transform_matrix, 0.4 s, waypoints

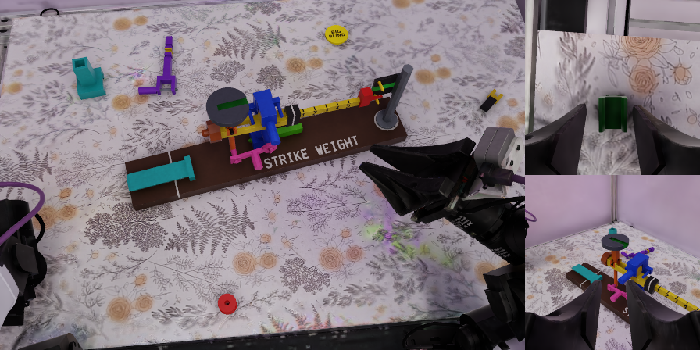R 210 -137 280, 58 77 25, 80 -60 0, 26. L 123 435 29, -6 71 -70, 100 8 -1, 43. Camera -47 19 813, 42 -2 -91, -7 -100 -1
right matrix: -0.148 0.799 0.584 0.210 -0.196 -0.602 0.774 -0.137 0.969 0.000 0.245 0.280; gripper: 0.026
left matrix: -0.053 0.997 -0.062 0.123 0.698 0.081 0.711 0.435 0.714 -0.005 -0.700 0.029; gripper: 0.043

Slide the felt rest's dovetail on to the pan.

right matrix: -0.148 0.799 0.583 0.210 -0.196 -0.601 0.775 -0.137 0.969 0.000 0.246 0.280
left matrix: -0.060 0.997 -0.051 0.127 0.705 0.078 0.705 0.434 0.707 0.007 -0.707 0.027; gripper: 0.000
